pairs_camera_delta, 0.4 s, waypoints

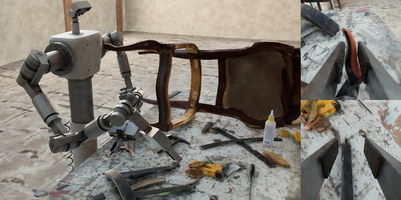R 110 246 1400, 67 69 26, 32 3 -95, 38. L -183 253 1671, -39 71 -58, -87 -8 48, 18. Camera 874, 0 -94 -34

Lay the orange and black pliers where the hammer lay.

R: position x=+0 y=+0 z=+0 grip=-1 | L: position x=+5 y=+6 z=-1 rotation rx=+0.5 ry=-2.1 rz=-0.2 grip=-18
